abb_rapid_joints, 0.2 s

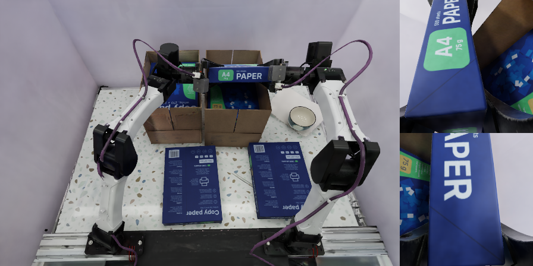R joints -5 111 112 -41 -67 -93, 504 -196 317, 36 90 -25, 61 -3 79, 49. L joints -23 129 123 -4 64 66, 505 -63 315, 4 -100 -8, -55 4 -83, 50. Camera -80 -1 851, 54 1 -84, 0 -100 -2
T_ROB_R: MoveAbsJ [-4.9,111.3,111.9,-41.2,-67.4,-93.1], vmax, fine, tool0;
T_ROB_R: g_MoveTo 48.6;
T_ROB_L: MoveAbsJ [-23.0,128.8,123.0,-4.0,64.4,65.9], vmax, fine, tool0;
T_ROB_L: g_MoveTo 50.5;

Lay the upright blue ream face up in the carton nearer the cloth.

T_ROB_R: MoveAbsJ [-4.6,115.3,122.3,-48.0,-75.5,-94.4], vmax, fine, tool0;
T_ROB_R: g_MoveTo 6.3;
T_ROB_L: MoveAbsJ [-20.4,134.9,136.7,-3.3,70.7,55.1], vmax, fine, tool0;
T_ROB_L: g_MoveTo 6.4;
